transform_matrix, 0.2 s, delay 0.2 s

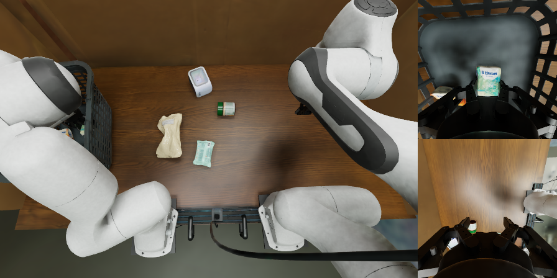R 335 -260 332, 2 0 -100, -100 2 -2, 85. L 389 588 47, -12 -2 -99, 5 -100 1, 48. Camera 7 38 907, 33 -1 -94, -4 -100 0
right matrix: -0.015 -1.000 0.024 0.335 -1.000 0.015 -0.002 -0.260 0.002 -0.024 -1.000 0.332; gripper: 0.085
left matrix: 0.992 0.048 -0.117 0.389 0.046 -0.999 -0.017 0.588 -0.118 0.011 -0.993 0.047; gripper: 0.048

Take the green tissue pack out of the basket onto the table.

left matrix: 0.993 0.044 -0.112 0.390 0.043 -0.999 -0.011 0.592 -0.112 0.006 -0.994 0.040; gripper: 0.034
